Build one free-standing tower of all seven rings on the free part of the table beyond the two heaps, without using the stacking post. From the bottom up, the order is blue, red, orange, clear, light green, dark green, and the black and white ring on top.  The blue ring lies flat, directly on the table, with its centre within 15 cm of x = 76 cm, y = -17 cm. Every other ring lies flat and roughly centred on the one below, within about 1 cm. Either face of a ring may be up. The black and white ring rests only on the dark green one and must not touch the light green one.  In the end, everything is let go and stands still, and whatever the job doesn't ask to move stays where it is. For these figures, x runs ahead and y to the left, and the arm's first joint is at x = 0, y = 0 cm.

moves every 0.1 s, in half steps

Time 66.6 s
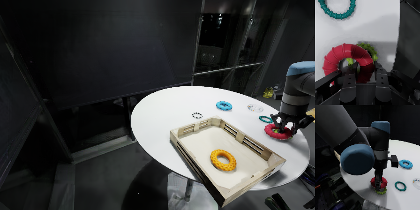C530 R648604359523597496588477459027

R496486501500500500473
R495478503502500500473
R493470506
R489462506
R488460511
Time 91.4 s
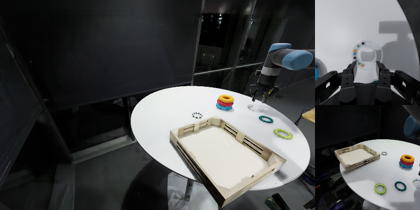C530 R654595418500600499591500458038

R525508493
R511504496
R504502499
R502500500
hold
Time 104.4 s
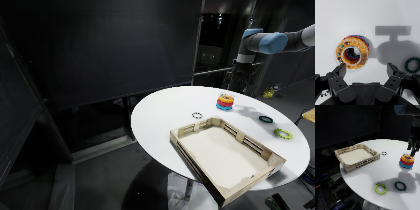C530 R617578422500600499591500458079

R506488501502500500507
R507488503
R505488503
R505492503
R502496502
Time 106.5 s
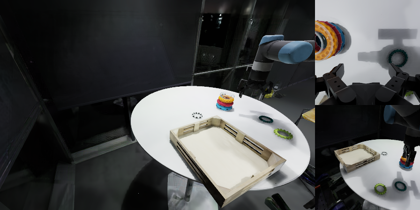C530 R631586403500600500591500458085

R595580282
R581576281
R565568294
R549556322
R533542364
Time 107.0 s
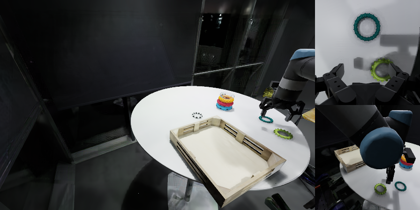C530 R643597372500600500591500458085

R520526410
R512514449
R507506474
R504502489
R501500496
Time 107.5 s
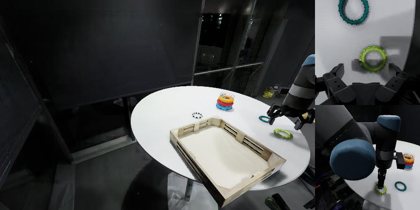C530 R645600363500600500591500458085

hold
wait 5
R506504501
R512508500
R518516496
R523524493
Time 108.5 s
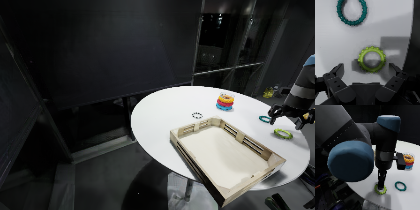C530 R646600363500600500591500458085

R523532491
R521538492
R515542493498500500495
R509544494498500500495
R505542495498500500493
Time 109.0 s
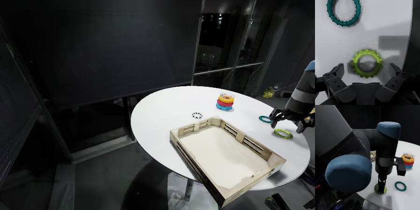C530 R649605363500600500591500458083

R501540496
R501534496498500500494
R499528496
R499522496498500500495
R499516496
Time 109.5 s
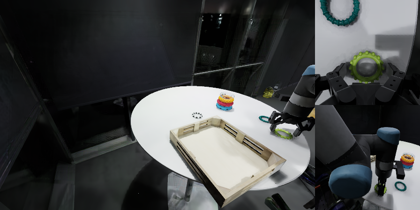C530 R649609363500600500591500458076

R499510496500500500495
R499508496
R499506496500500500494
R499504496
R499502496498500500494
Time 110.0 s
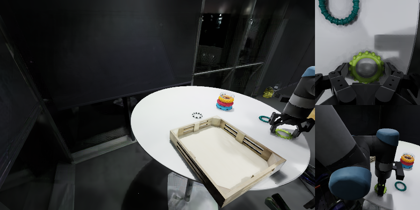C530 R649610362500600500591500458071

R500498498498500500495
R500496498500500500493
R500496500500500500495
R500494500500500500492
R500492500500500500493
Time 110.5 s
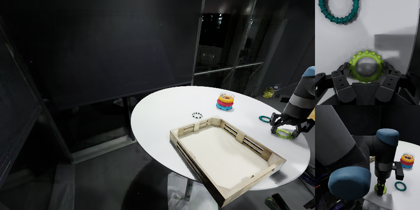C530 R648610362500600500591500458064

R502490500500500500460
R502484500500500500460
R502478500500500500460
R500472502500500500460
R501464504500500500460
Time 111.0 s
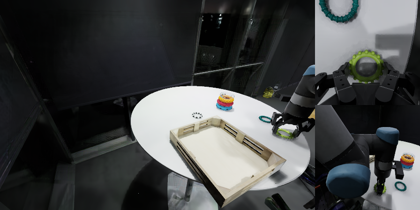C530 R648608361500600499591500458062

R499458506
R497456513
R493456518
R492462520
R492468520
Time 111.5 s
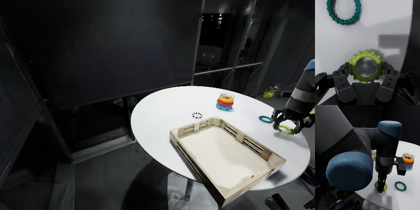C530 R648603362500600499591500458062

R492476518
R493480516
R496486511
R498488509
R497490507
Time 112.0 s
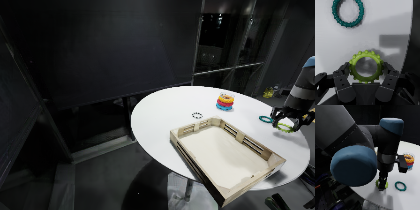C530 R647602364500600499591500458062

R499490506
R499492506
R499494504
R498496502
hold
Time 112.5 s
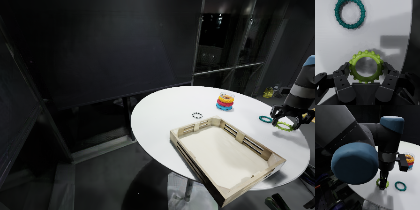C530 R647600365500600499591500458062

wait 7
R500500508
R493490536
R481476577
R465458624
R445442667
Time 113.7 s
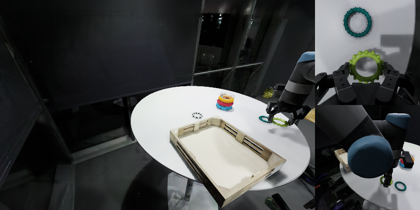C530 R645598373500600500591500458062

R423426698
R400414715
R415430669
R400426666
R388424658
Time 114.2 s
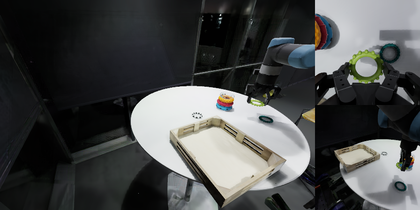C530 R633586401500600500591500458062

R375418655
R371420643
R380428619
R406446587
R436466556
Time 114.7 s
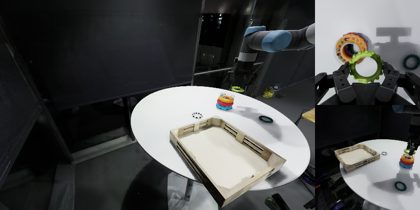C530 R615575420500600500591500458062

R462482532
R479492517
R489498508
R495500503
hold
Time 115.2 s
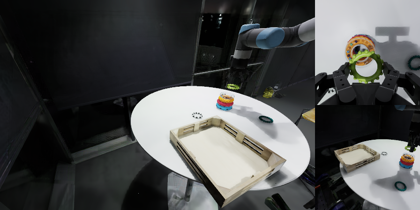C530 R612573424500600500591500458062

hold
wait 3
R498506502
R495512507
R493522514
R490528519
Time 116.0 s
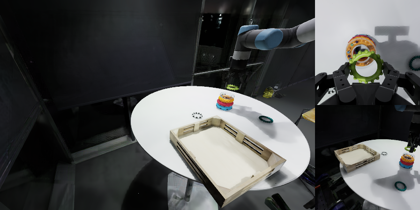C530 R611575424500600499591500458062

R486532521
R486536523
R488538519
R491540516
R494536511
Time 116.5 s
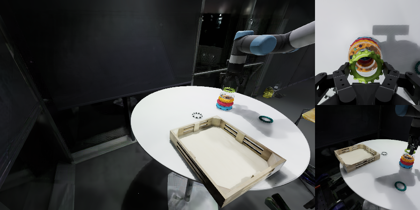C530 R610580427500600499591500458062

R495532507
R497526505
R498520502
R500516500
R500512500
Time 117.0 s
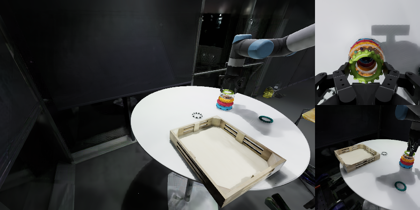C530 R609584428500600499591500458062

R500510498
R500508498
R500506498
R500504498
R500504498500500500514
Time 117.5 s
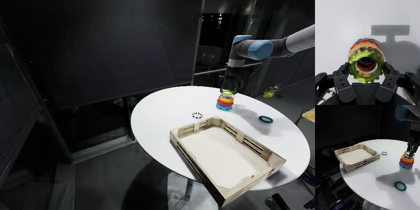C530 R609584428500600499591500458062

R500502498500500500510
R500500498500500500518
R500498500500500500518
R500490500500500500518
R500480500500500500507
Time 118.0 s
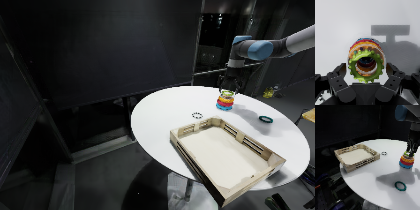C530 R609585427500600499591500458078

R500470500
R500458502
R501450504
R501444504
R501440504
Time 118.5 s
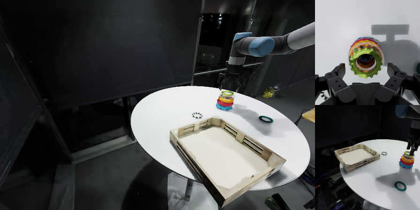C530 R609581427500600498591499458080

R501440504
R501438504
R501438504
R500438502
R502438502
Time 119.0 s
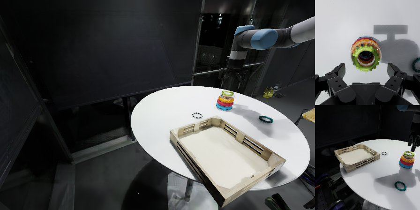C530 R609574427500600498591499458080

R507442496
R511444494
R513452493502500500505
R515458493502500500505
R513466495502502500505
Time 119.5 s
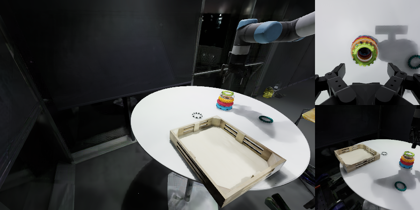C530 R610568426500600499591499458081

R512472498502502500505
R510480498
R508484500
R508486500
R508488500
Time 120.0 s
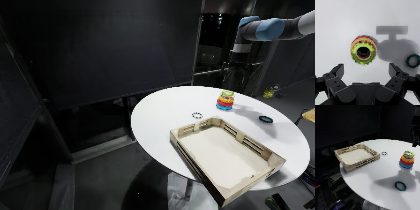C530 R611566426500600499591499458085

R506490501
R504492501
R502496502
hold
hold
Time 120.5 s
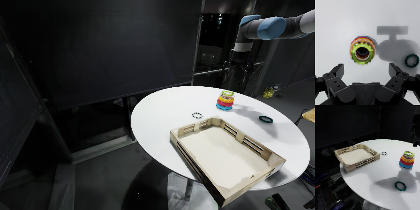C530 R612565426500600499590499457085

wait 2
R507510496
R534534485
R568568465
R608606439
R638636408
R654654378
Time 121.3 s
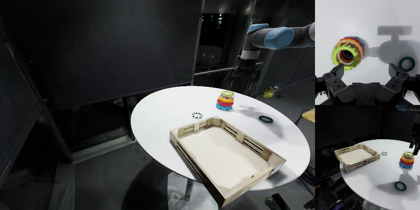C530 R623576420500600499590500457085

R623622395
R618620379
R606612372
R595604370
R576584386
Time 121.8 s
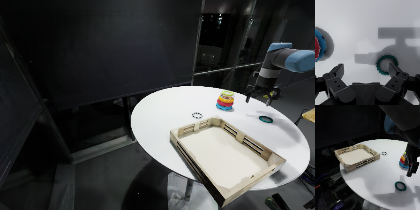C530 R641594402500600500590500457085

R550558418
R530534447
R514518470
R507510484
R502506491
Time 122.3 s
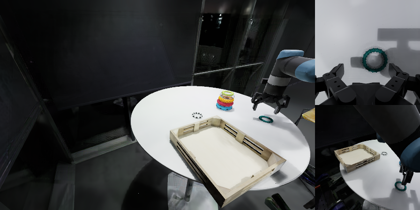C530 R646599394500600500590500457085

R501504496
R499502496
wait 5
R506504499
R511508496
R519514492
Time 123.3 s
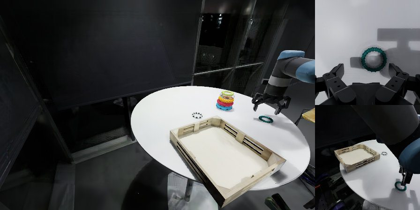C530 R647600393500600500591500458085

R526522488
R526530488
R524536489
R517542492500500500491
R511546494500500500491
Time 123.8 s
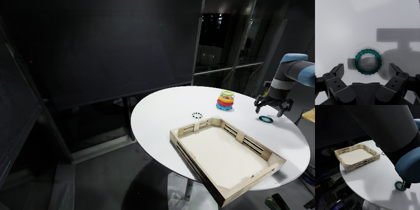C530 R650603392500600500591500458085

R505544495500500500489
R504542497
R502536498498500500492
R502530498
R502522498
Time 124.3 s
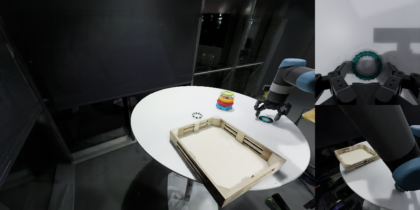C530 R650608392500600500591500458074

R502516498
R502512498500500500495
R502508498
R502506498500500500494
hold
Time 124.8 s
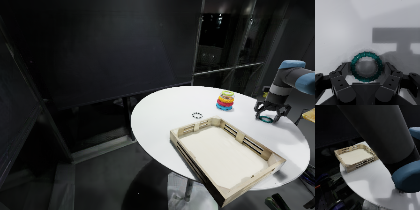C530 R650610392500600500591500458069

R500500498498500500493
R500498500500500500495
R500496500500500500493
R500494500500500500494
R500494502500500500492
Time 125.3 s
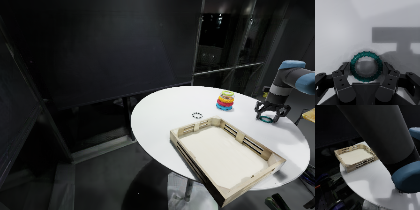C530 R650610391500600500591500458063

R498490500500500500493
R500488500500500500460
R500488500500500500460
R500482502500500500460
R498474502500500500460
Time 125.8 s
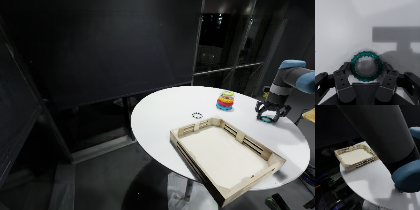C530 R650609391500600499591500458060

R499466504
R497458507
R494456511
R489454515
R487460515
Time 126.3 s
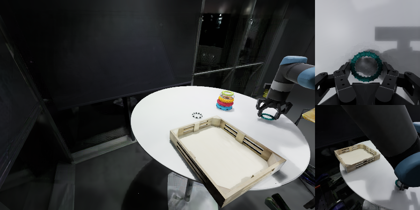C530 R650605391500600499591499457060

R485466515
R487472515
R488478513
R492484510
R493486508
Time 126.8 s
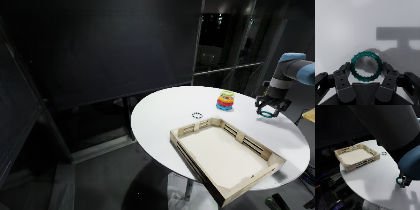C530 R649602393500600499590499457060

R495488507
R497490505
R497490505
R499492504
R498496502
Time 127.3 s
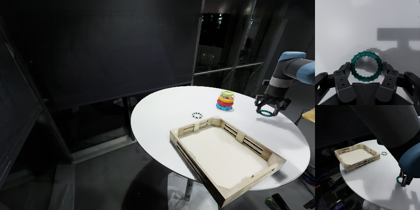C530 R648601393500600499591500458060

hold
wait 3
R496496509
R479478535
R454452571
R420422607
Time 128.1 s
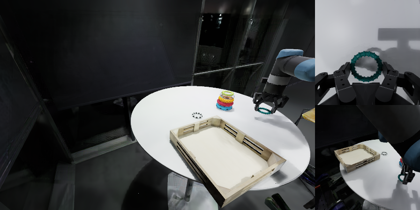C530 R646598397500600500591500458060

R389392632
R360366642
R341350637
R372382600
R372386584
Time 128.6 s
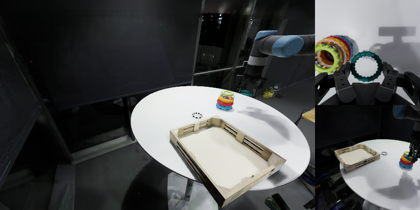C530 R627578417500600500591500458060

R386400563
R405418546
R433444530
R459468517
R477486509
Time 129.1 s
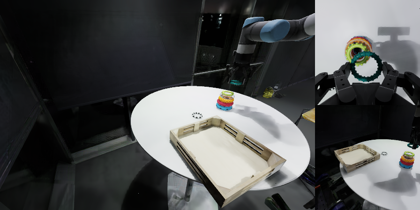C530 R614566424500600500591500458060

R489498504
R496504501
R500506500
R502506498
R504506497
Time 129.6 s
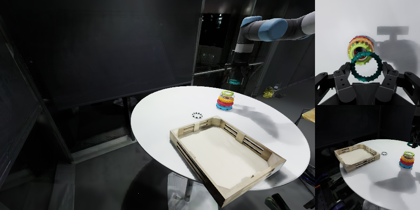C530 R613566425500600499591500458060

R504504499
R504502499
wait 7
R496506503
R493512504
R489522508
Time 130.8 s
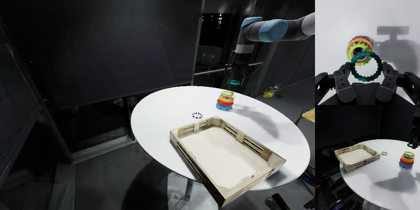C530 R613567425500600499591500458060

R486534509
R482540512
R480544512
R480548512
R480548512
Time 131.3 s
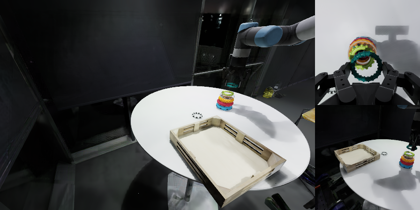C530 R611572426500600499590500457060

R482548510
R486548509
R489544506
R493540504
R494534501
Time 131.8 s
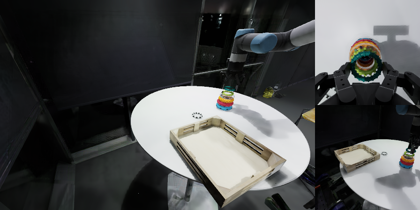C530 R610578428500600500590500457060

R494528499
R493522497
R493518497
R495514497
R495512497
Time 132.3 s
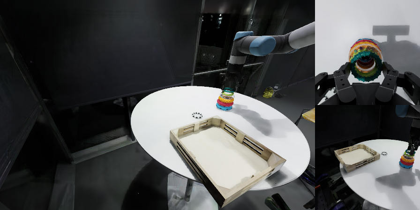C530 R610580428500600500590500457060

R495510497
R496510499
R496508499500498500514
R496506499500500500509
R498502498500500500517
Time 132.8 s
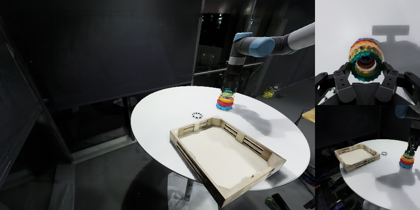C530 R609582427500600500591500458060

R500498500500500500517
R500490500500500500517
R500484500500500500506
R500474500
R500464502
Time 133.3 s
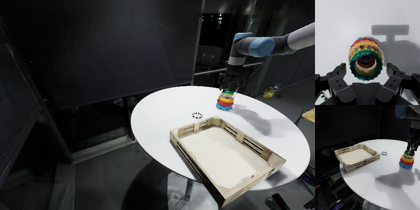C530 R609581427500600499591499458077

R500454502
R501448504
R498446502
R496444503
R492446500
